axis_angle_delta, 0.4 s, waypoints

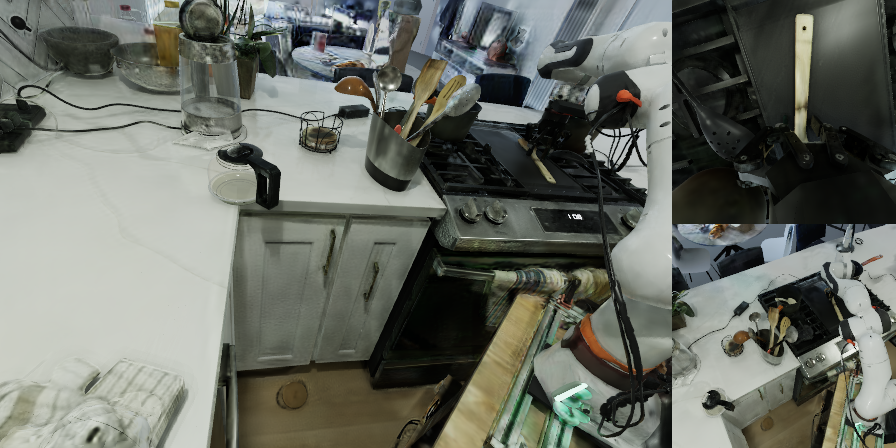R 328 -628 40, -10 15 -98, 84 54 0, 42. Camera 223 631 439, 44 -65 -62, -74 -65 17

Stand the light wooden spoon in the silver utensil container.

position: 0.1 0.1 -0.2; rotation: -0.80 -0.59 0.00 1.1
